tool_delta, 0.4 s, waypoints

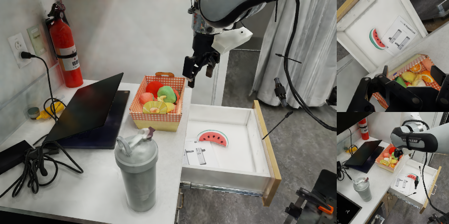R 104 357 655, -2 100 5, -70 3 -71, 88. Camera 551, 0 59 81, 100 -1 0

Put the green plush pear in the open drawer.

R327484533497496502500
